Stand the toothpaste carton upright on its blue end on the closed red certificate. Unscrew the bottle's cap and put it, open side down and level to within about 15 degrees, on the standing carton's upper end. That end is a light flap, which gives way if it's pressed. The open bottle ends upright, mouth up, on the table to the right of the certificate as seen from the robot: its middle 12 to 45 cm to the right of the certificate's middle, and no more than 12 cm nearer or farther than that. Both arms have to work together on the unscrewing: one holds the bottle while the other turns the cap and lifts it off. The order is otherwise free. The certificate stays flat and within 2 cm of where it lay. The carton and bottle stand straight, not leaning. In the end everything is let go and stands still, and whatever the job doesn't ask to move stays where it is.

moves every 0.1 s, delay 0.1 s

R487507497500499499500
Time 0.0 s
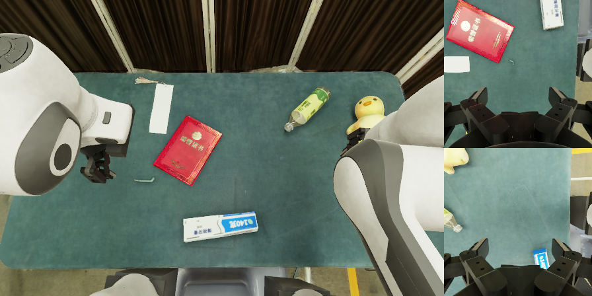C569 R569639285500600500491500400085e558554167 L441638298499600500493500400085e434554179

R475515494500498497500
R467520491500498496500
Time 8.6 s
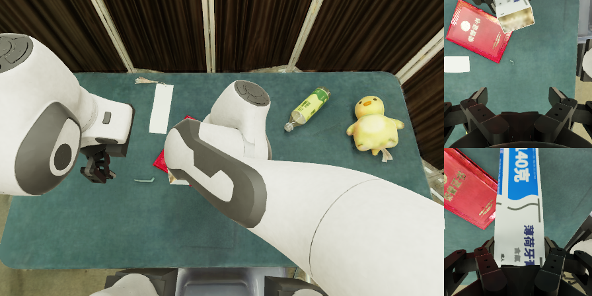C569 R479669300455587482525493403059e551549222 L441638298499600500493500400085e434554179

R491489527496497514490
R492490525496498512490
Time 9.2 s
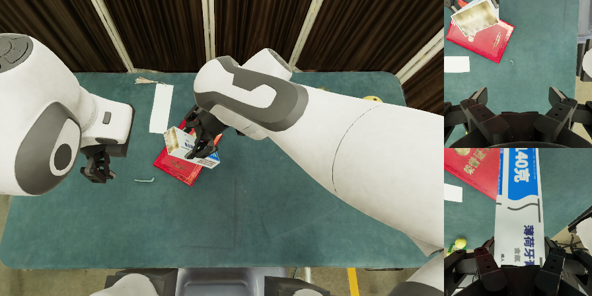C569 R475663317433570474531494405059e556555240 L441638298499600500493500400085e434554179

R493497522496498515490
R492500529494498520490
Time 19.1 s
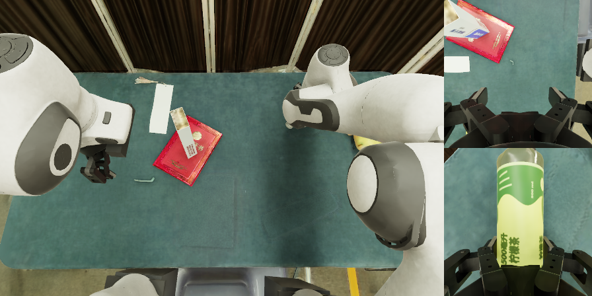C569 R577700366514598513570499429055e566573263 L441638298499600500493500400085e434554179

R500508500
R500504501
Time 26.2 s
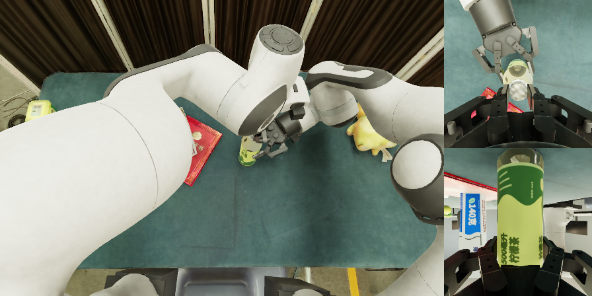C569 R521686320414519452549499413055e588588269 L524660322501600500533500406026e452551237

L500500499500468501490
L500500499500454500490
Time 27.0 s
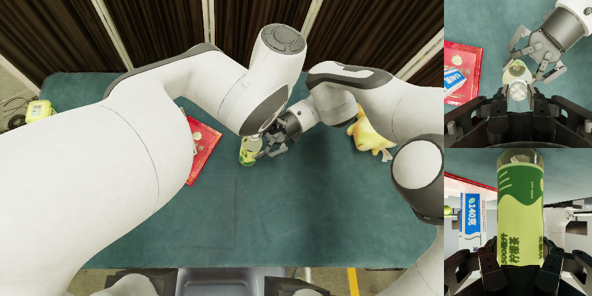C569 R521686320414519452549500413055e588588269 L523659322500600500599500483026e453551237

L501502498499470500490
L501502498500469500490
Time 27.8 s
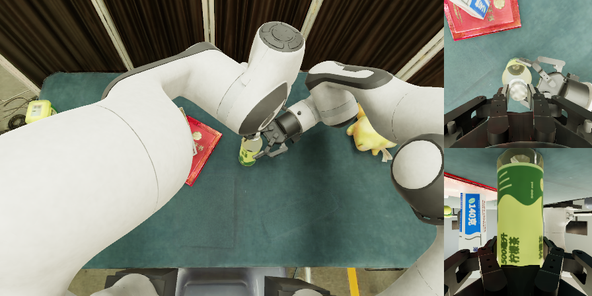C569 R521686320414519452549500413055e588588269 L523659322499600500560500580026e453551236

L502492499
L502482499
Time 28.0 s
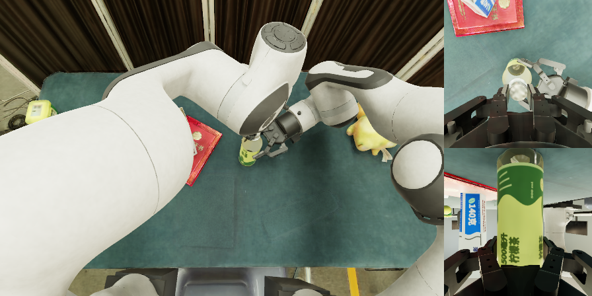C569 R521686320414519452549500413055e588588269 L523658322500600500560500580026e452550236

L502476499
L500484499
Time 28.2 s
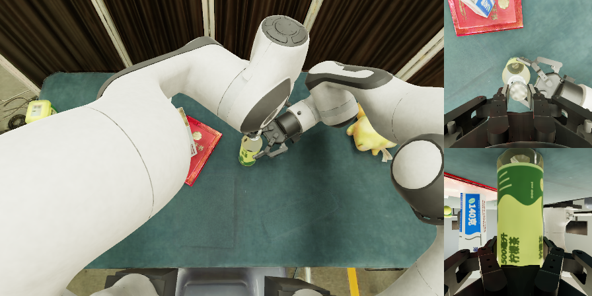C569 R521686320414519452549499413055e588588269 L524652322500600500560500580026e452550234

L500496499
L500504499
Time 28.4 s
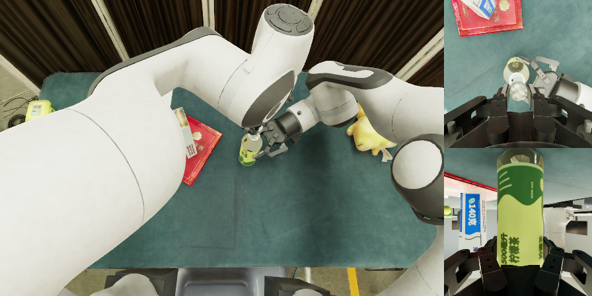C569 R521686320414519452549499413055e588588269 L523651321500600500560500580026e451550234

L501502500
hold
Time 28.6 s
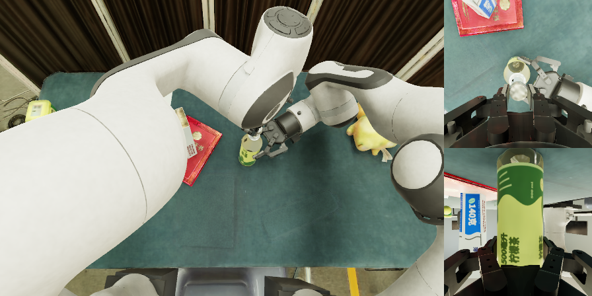C569 R521686320414519452549499413055e588588269 L524652321500600500560500580026e452550234

hold
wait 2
R499500500500500500530 L487493502
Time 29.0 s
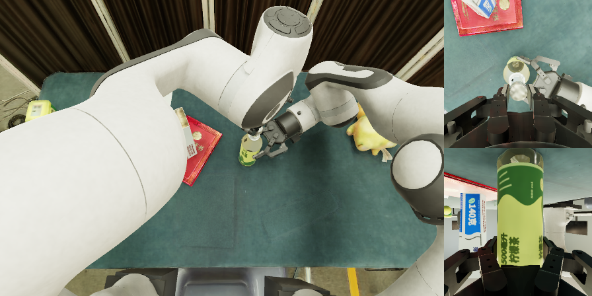C569 R521686320414519452549499413055e588588269 L524652321500600500560500580026e451550233

R499500500500500500530 L473487504
R499499500500500500530 L465482506
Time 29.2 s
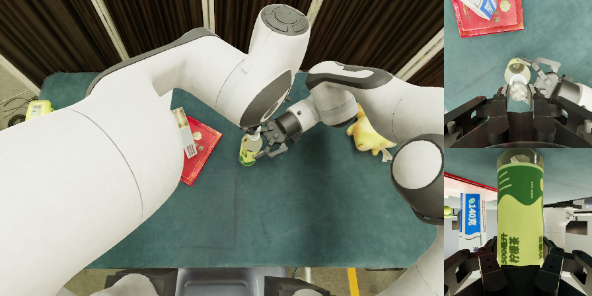C569 R521687320415520452549499413062e588588269 L519649322500600500560500580026e449549231

R499496501500500501523 L479490502
R501495502500500501514 L482498502
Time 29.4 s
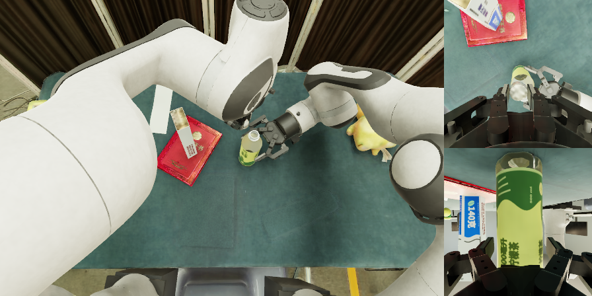C569 R521687320415519452549499413079e587588269 L512645323500600500559500580026e447548229

R502496502500500501506 L475501504
R502497501 L463497508
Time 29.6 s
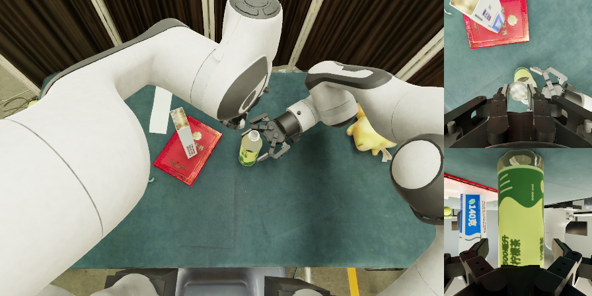C569 R521686320415519452549499413085e588588269 L508646324500600499560501580026e446547227

R501499501 L476497505
R504498503 L480500502
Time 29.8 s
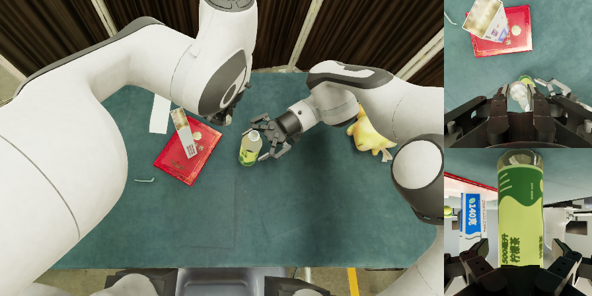C569 R521686320414519452549499413085e588588269 L501645325500600500559500580026e444547226

R508498505 L475502504
R511497507 L462500507
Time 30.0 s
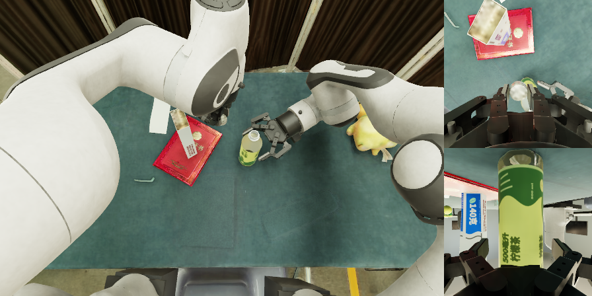C569 R523686321414519452549500413085e588588269 L497645326500600499560500580026e443547225

R507498504 L475500505
R508498505 L480501503
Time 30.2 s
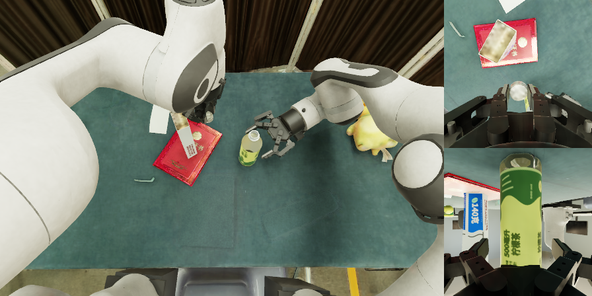C569 R525685322414519452549500413085e589589269 L489645327500600500559500580026e442546223

R511497506 L476502504
R514497508 L466501507
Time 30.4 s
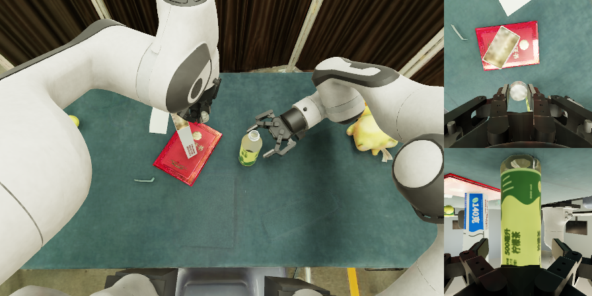C569 R526685323414519452549500413085e589589269 L485645328500600499560500580026e441546222

R511498506 L474500505
R509498505 L487506502
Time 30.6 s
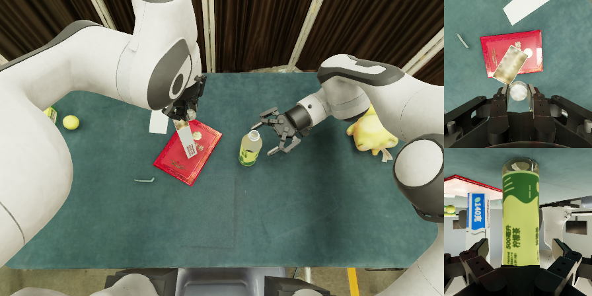C569 R529684325414519452549500413085e590590269 L478645329501600499559500580026e440546222

R510497506 L491511502
R511497506 L489513503
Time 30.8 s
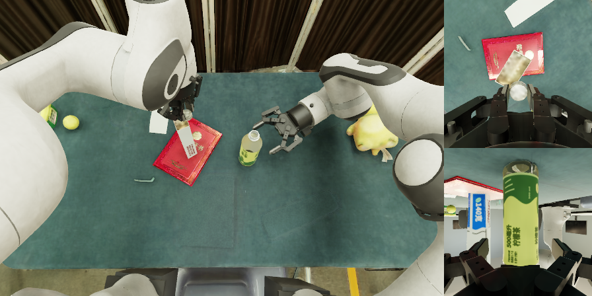C569 R531684326414519452549500413085e591591270 L477647329500600499560500580026e440546222

R509498505 L491510504
R506499503 L494507502
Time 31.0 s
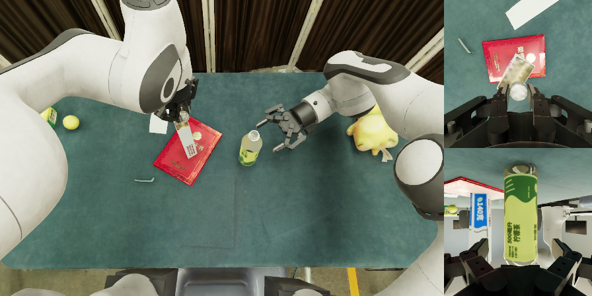C569 R533683327414519452549500413085e591592270 L475649329501600499560500580026e439546222

R505499503 L495506502
R505498503 L494506502
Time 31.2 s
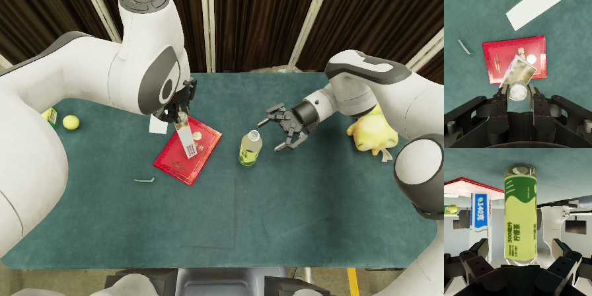C569 R534683327414519452549500413085e592592270 L474650329501600500560500580026e439546223

R505499503 L494506503
R505499503 L495506502
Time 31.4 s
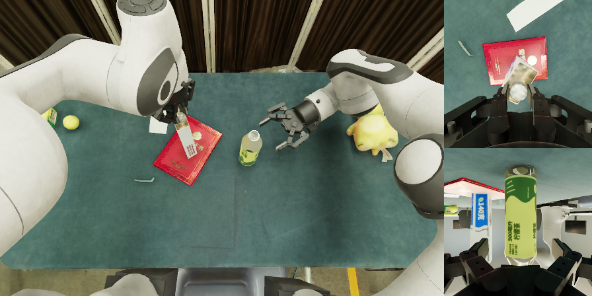C569 R535683328414519452549500413085e592592270 L473651330501600500560500580026e439546223

R504499503 L496505502
R502499502 L497503502
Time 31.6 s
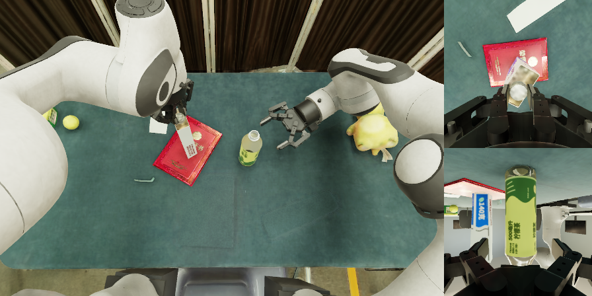C569 R536683329414519452549500413085e592593270 L472652330501600500560500580026e439546223

L498501502
hold
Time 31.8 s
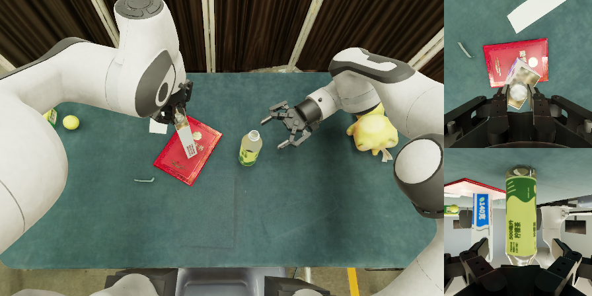C569 R536683329414519452549500413085e592593270 L472653330501600500560500580026e439546223

hold
hold
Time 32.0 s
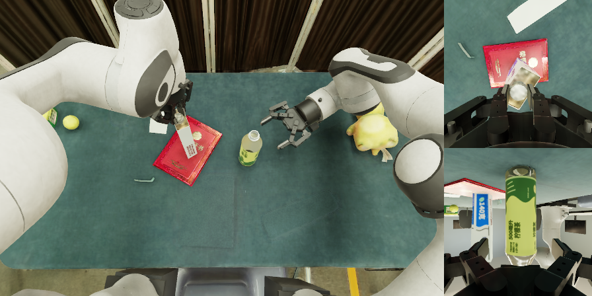C569 R536683329414519452549499413085e592593270 L472653330500600500560500580026e439546223

hold
hold
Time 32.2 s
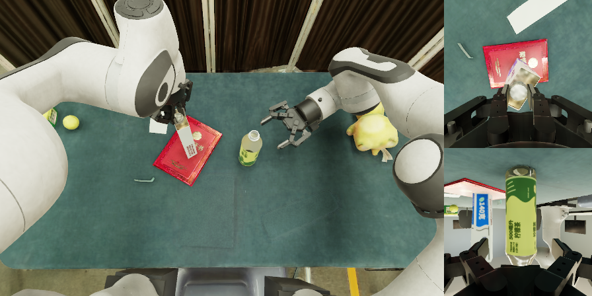C569 R536683329414519452549499413085e592593270 L471653330500600500560500580026e439546223

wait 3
L500500500500500500521
L501499500500500500521
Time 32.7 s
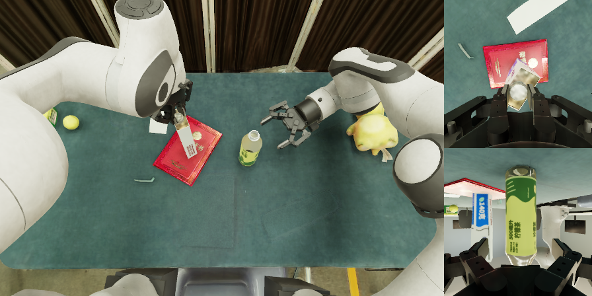C569 R536683329414519452549499413085e592593270 L471653330500600500560500580026e439546223

L501499500500500500521
L500498500500500500513
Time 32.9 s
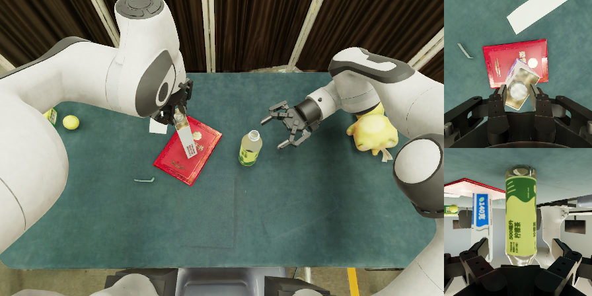C569 R536683329414519452549499413085e592593270 L472652330500600500560500580043e439546223

L499488499500500500516
L500477499500500500513
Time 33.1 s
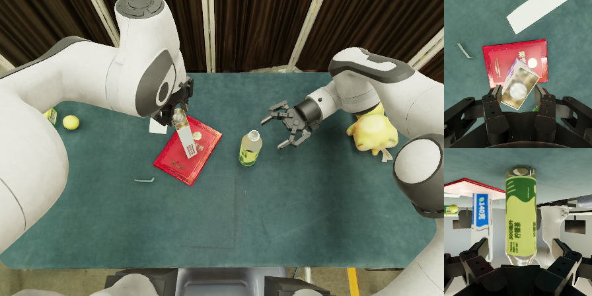C569 R536683329414519452549499413085e592593270 L472652331500600500559500580050e439546223

L500458498500500500536
L500448498499500501526
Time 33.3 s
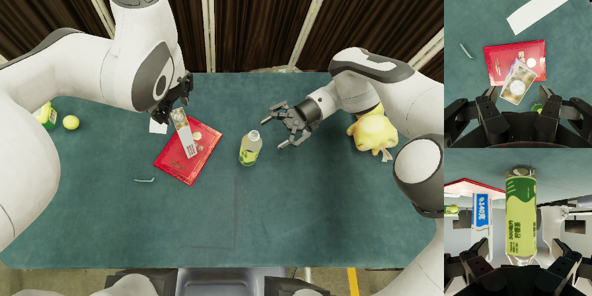C569 R536683329414519452549499413085e592593270 L472643331500600501560499580060e439546220

L499467499499500501525
L500492499499500500515
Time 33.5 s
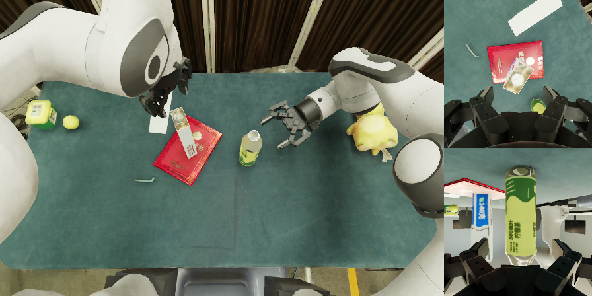C569 R536683329414519452549499413085e592593270 L471633330499600500560500580079e438546218

L500509500500500499506
L501503501
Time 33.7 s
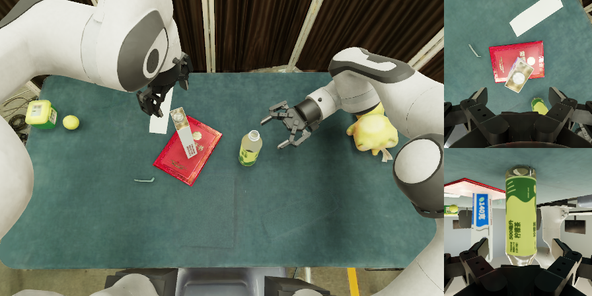C569 R536683329414519452549499413085e592593270 L471636331500600500559500580085e438546218

L501496499
L501498498
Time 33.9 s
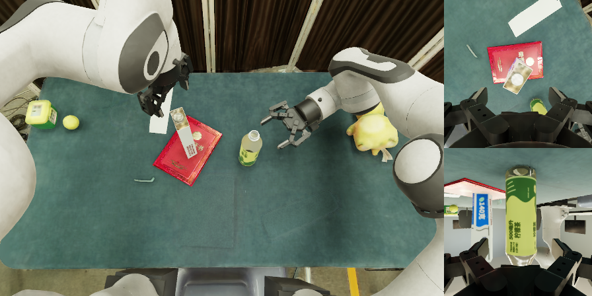C569 R536683329414519452549499413085e592593270 L471635331500600500559500580085e438546218

hold
hold
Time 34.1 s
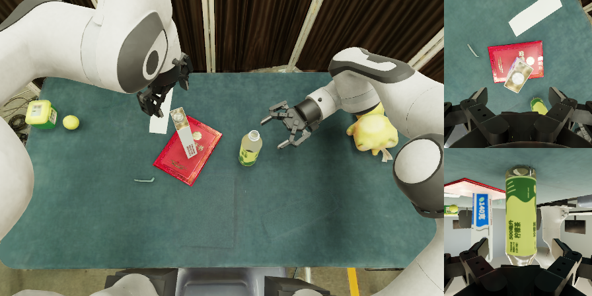C569 R536683329414519452549499413085e592593270 L471635330500600500559500580085e438546218

hold
hold
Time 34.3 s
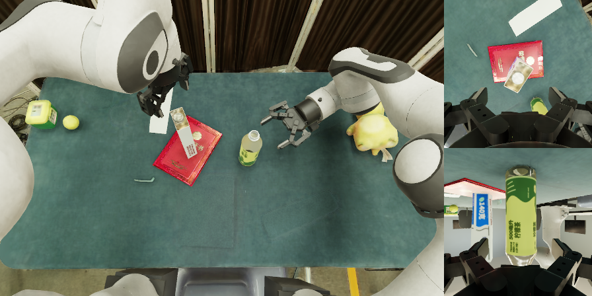C569 R536683329414519452549499413085e592593270 L472635330500600500559500580085e438546218

hold
hold
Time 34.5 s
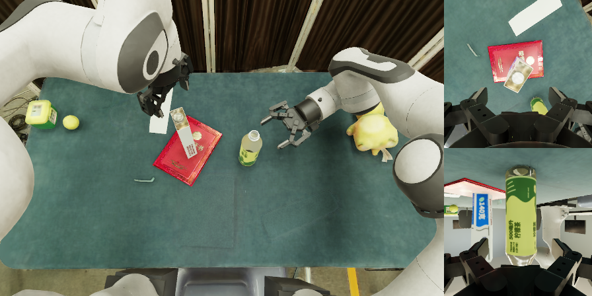C569 R536683329414519452549499413085e592593270 L472635330500600500560500580085e438546218

hold
hold
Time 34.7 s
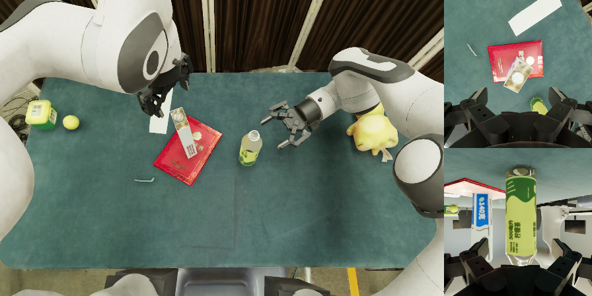C569 R536683329414519452549499413085e592593270 L472635330500600500560500580085e438546218

hold
hold
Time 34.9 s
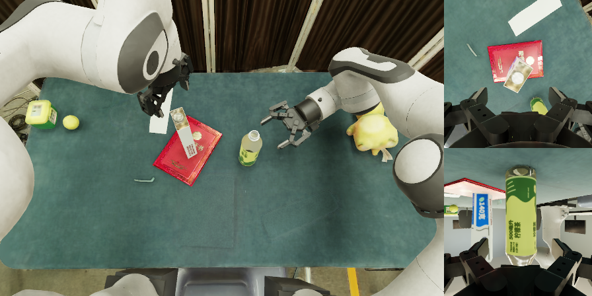C569 R536683329414519452549499413085e592593270 L472635330500600500560500580085e438546218

hold
hold
